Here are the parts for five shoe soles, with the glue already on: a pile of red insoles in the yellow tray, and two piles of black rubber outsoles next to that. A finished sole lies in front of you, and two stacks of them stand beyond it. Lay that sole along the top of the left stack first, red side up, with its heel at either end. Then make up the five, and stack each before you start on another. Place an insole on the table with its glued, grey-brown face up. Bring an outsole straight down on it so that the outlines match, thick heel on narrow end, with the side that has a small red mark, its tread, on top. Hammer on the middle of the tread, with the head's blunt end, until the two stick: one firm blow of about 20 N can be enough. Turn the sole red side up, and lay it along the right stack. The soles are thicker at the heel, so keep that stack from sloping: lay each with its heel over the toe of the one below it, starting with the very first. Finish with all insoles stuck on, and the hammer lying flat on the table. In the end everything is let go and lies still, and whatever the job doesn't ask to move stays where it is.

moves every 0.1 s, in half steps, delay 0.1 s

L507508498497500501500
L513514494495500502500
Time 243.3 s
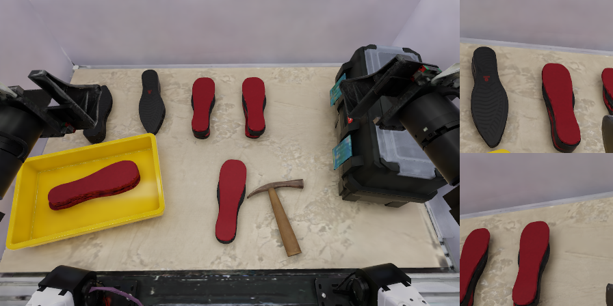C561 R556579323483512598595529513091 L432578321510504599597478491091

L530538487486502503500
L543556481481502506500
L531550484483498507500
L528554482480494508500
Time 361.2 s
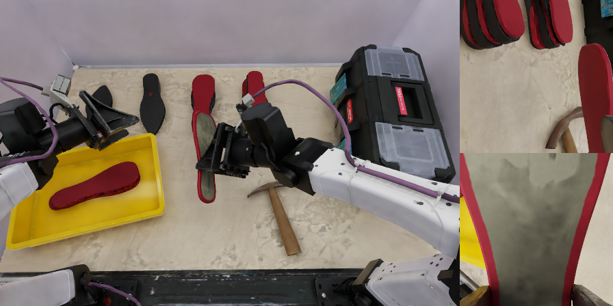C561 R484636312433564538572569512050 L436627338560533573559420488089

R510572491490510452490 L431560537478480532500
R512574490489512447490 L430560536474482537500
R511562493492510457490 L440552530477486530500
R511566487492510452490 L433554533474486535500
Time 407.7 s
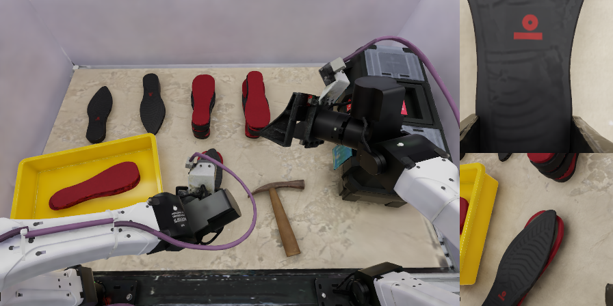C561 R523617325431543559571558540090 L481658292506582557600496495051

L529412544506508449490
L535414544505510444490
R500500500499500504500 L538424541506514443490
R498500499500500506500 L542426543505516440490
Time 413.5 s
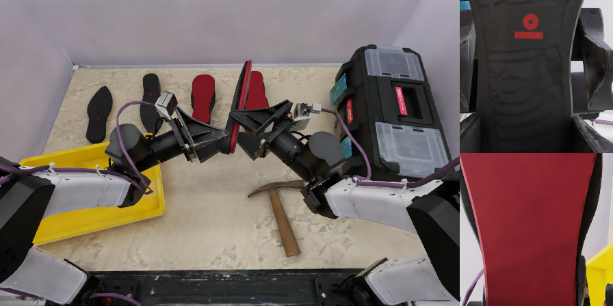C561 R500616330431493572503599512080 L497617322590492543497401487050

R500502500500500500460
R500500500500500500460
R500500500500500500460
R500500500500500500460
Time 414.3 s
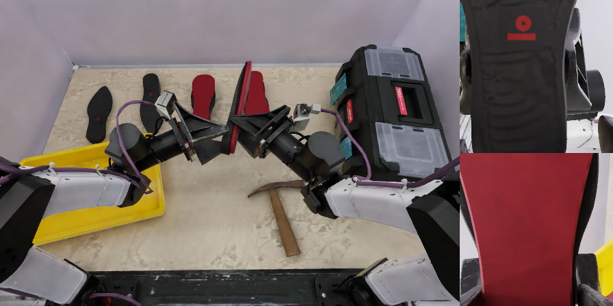C561 R500617331431495572504599510056 L497617322590491543497401487090

R500494500
R500494500
R500494500
R503494499 L496504501
R504494499 L491504501
R511494498 L480504503
R518494496 L468502507
R527496495 L452504508499500502500
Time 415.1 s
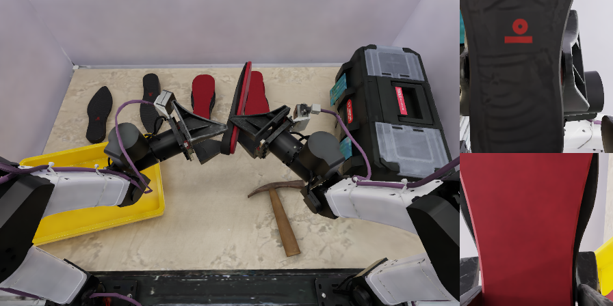C561 R500617331431495572504599511056 L495617323589491544497401486090

R534496493503500499490 L444506503499500504500
R540502502500500489490 L438510495502498511500
R536506507498498482490 L437514486505496517500
R529522521493496468490 L437524480507492528500
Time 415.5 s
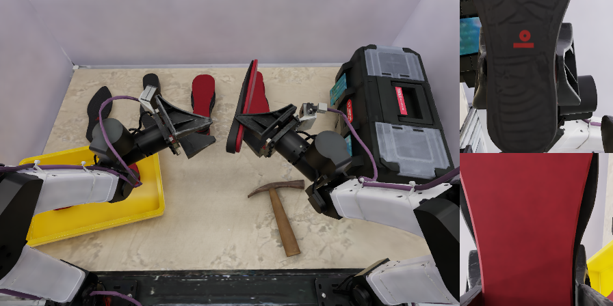C561 R505616331432495573506599512056 L486615326588492547499401484090

R520536533486494457490 L438540478509488539500
R513540545483492447490 L437554480510484548500
R515542546482492443490 L435566479509480552500
R519550543481492440490 L435576481508478556500
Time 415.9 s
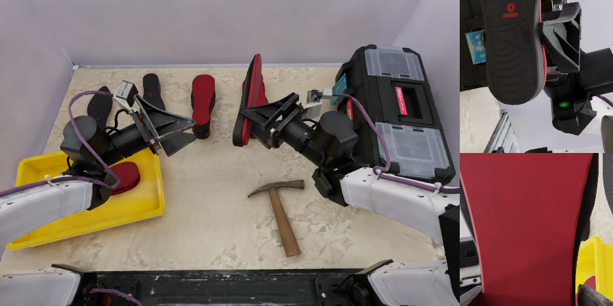C561 R507618339432511572525596510056 L476613324584499554516405473090

R522560540478492437490 L432586482505476557500
R523568538476494436490 L431588484502476558500
R524578540472494435490 L426590486502476558500
R528586540471496434490 L424592486499480561500
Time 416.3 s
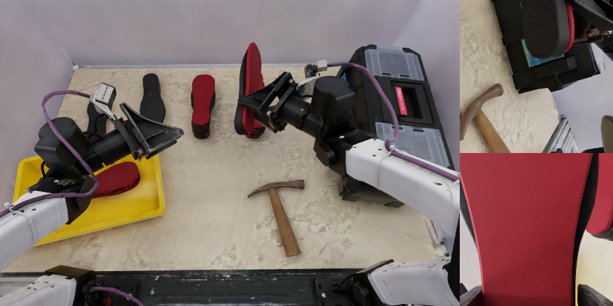C561 R508619346435530570549587509056 L467616322577511563540415466090

R533586539471498434490 L423592483497482563500
R537580539473498433490 L424588481494488564500
R540576538473498433490 L424578481493494566500
R538572535473498433490 L423566483495498566500
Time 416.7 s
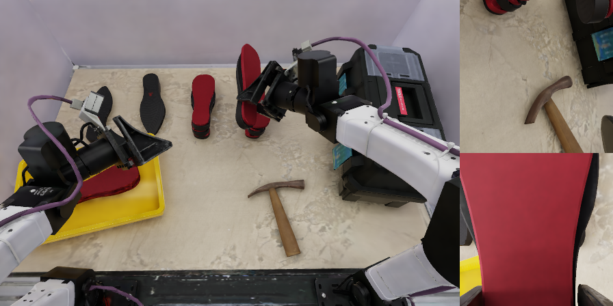C561 R510625355446552566572570503056 L457624320566529569563429468090

R541570534472500435490 L422560480495500566500
R541570528472500435490 L424560475495502566500
R537570522472498435490 L423560472493502566500
R537568520473498433490 L423556472491506565500
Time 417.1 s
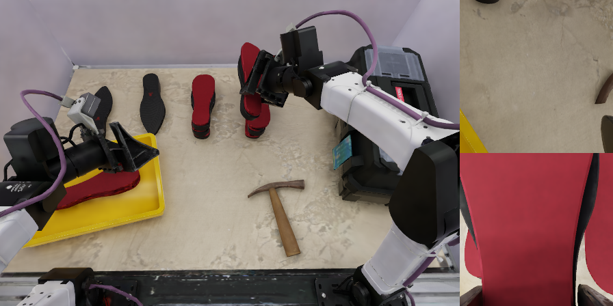C561 R513631365463568563588547500056 L447629319555545571581451468090

R539566521473498433490 L420554473490508564500
R542566519473498433490 L420552473488514564500
R545568516472500435490 L421554472485520560500
R547572504472500441490 L422558470479524558500
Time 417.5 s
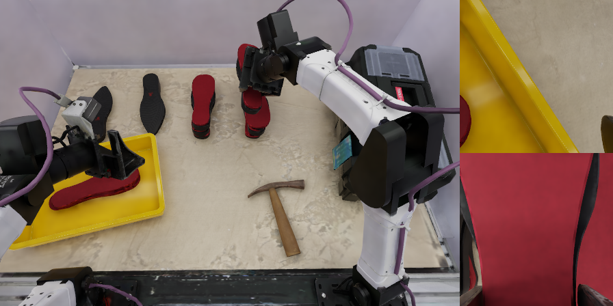C561 R514636374482579559597523500056 L436632318543558569590475465090

R547574494473502450490 L420558467475528557500
R544568480476502461490 L424556464473532556500
R539556476480502472490 L424552462474534554500
R530538477484502479490 L427550461473536552500
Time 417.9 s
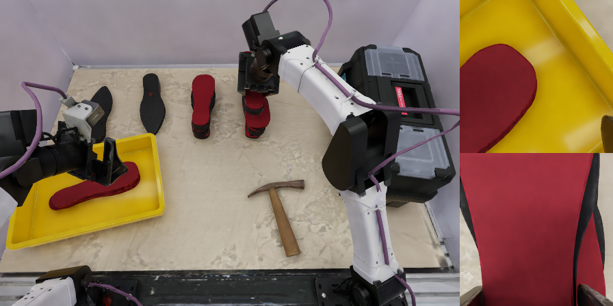C561 R517644376496584554600506500056 L425637316533572560590495456090

R522524480488502485490 L425550460471536551500
R519522481489502490490 L427548461470538547500
R518522481489502490490 L427546461468542542500
R518522481488504491490 L428544459466546535500
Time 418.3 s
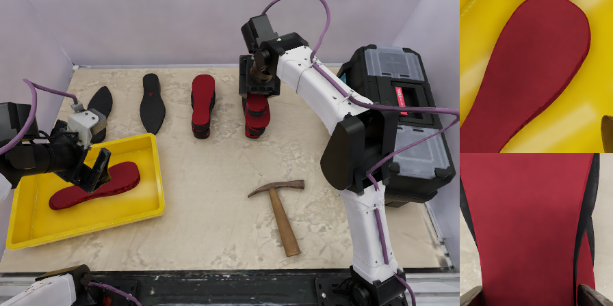C561 R518644375497584554600503500056 L414641314524584549582510443090

R518522481488504491490 L430542458464550530500
R515520482490504492490 L435542457463554525500
R511516487491502495490 L440542455462556523500
R507510492495502496490 L461534456467544514500
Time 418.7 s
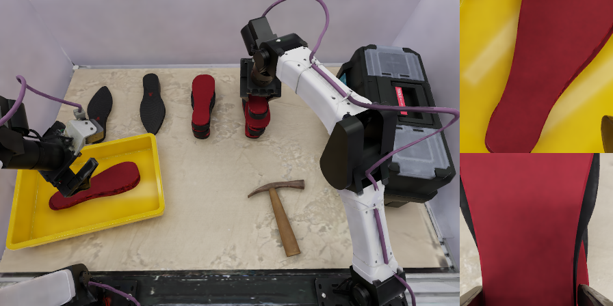C561 R519646374500586550600500499056 L402645313520592535567514427090

R503504497 L467530456468540512500
L471526458471536511500
R499494504 L470524459471534509500
R497494503 L477524462473528505500
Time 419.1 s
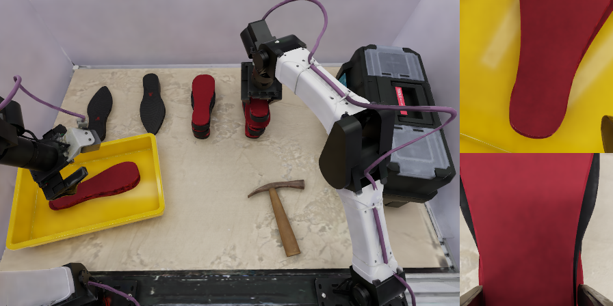C561 R520648373502587549600498499056 L396648312517595525553513416090

R497494503 L484522460473524503500
L488520462476522502500
L488520462476518502500
L488520462476518502500
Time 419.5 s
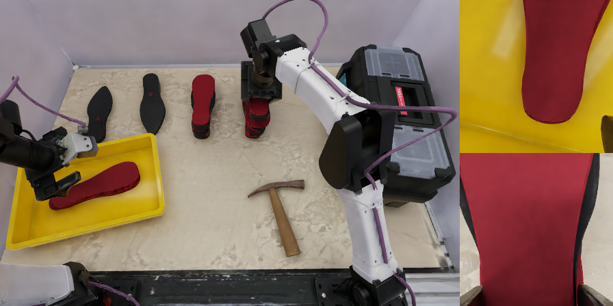C561 R520647373502587549600499499056 L393649311515597520544512411090

L492520463477514500500
L494518464477514498500
L494518464477514498500
L498516465478510496500
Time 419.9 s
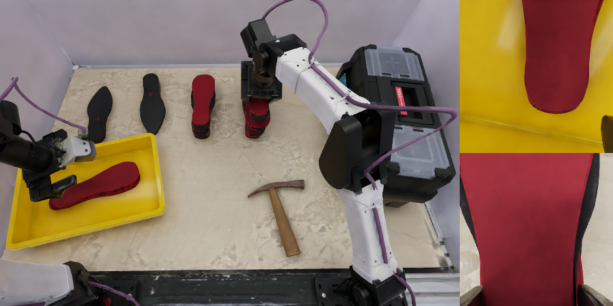C561 R520647373502587549600499499056 L390650311513598516539510408090

L502516465478508496500
L507514464481504495500
L508514465481504493500
L510512465481504493500
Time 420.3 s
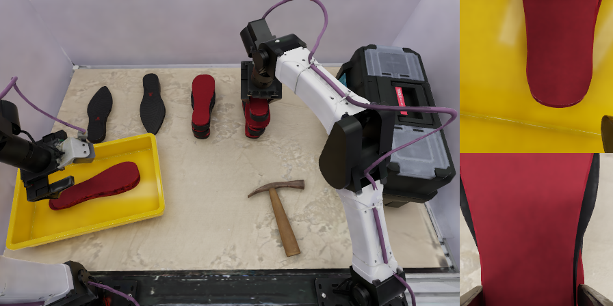C561 R520647373502587549600499499056 L389650311512598515537510407090

L510512465481502493500
L509512469483502494500
L507508475487500495500
L505504485492500497500
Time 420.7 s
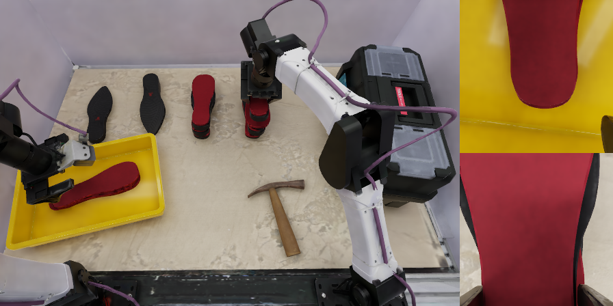C561 R520647373502587549600499499056 L390651307514599508536503407090

L503500492
hold
hold
hold
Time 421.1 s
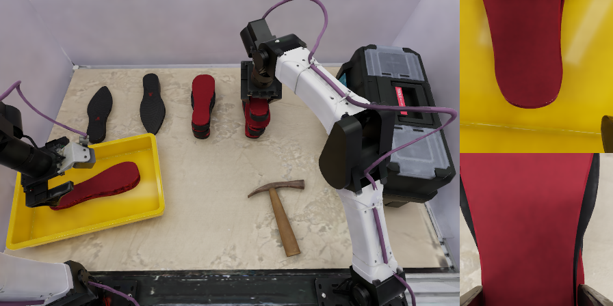C561 R520647373502587549600499499056 L390652306515599506536500407090

hold
R499502502
R499506502
R499516502
R500524500
R501528498
R505534493
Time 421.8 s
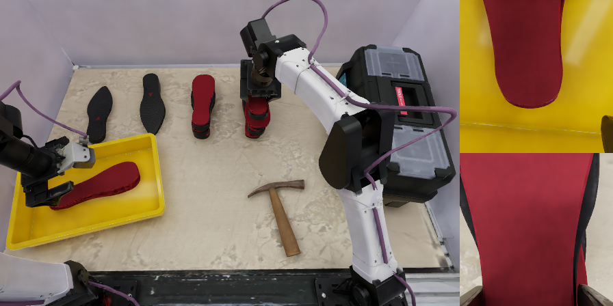C561 R519648374501586551600500499056 L390652306515599506536501407090

R505532493
R505532493
R503528492
R505526491
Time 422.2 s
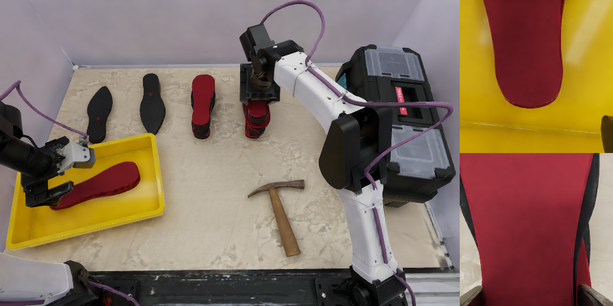C561 R519651374501586550600499499056 L390652306515599506536501407090

R505522493
R505518491
R505514491
R505512491
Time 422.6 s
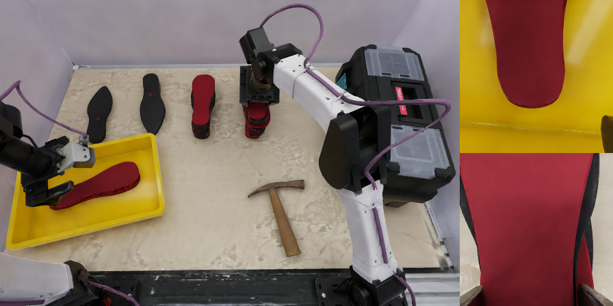C561 R519652374501586551600500499056 L390651306515599507536501407090

R506512489
R506512489
R506512489
R506510489
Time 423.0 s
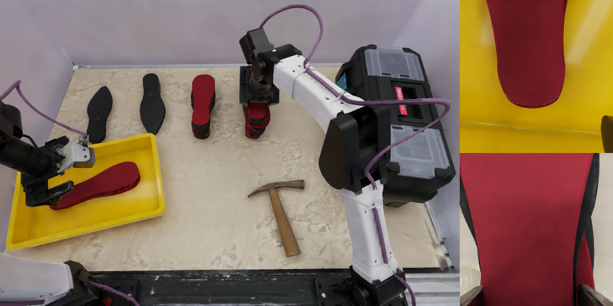C561 R519654374501586550600499499056 L390652306515599507536501407090

R505504493
R503500492
R505498493
R505498493
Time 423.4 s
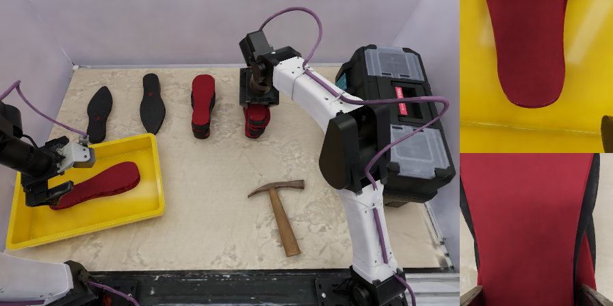C561 R519654374501586550600499499056 L390651306515599507536501407090

R505498493
R505498493
R505498493
R503498492
R505498493
R504498495
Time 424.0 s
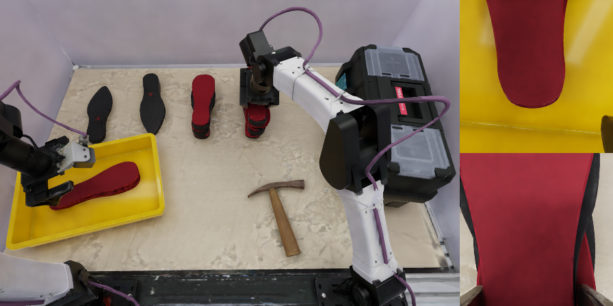C561 R519654374501586550600499499056 L390652306515599507536501407090

R504500495
R501500496
hold
hold
R501500498498500499535
